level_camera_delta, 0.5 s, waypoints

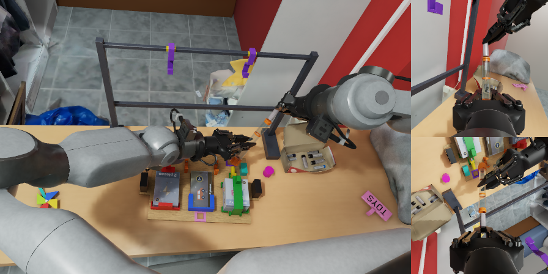R 283 605 513, -13 81 58, -92 -32 24, 14. L 232 709 470, 91 26 33, 38 -21 -90, 21. Camera 873, 11 83 55, 99 -14 0

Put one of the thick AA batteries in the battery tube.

R495511495500500500486 L500501500500500500487
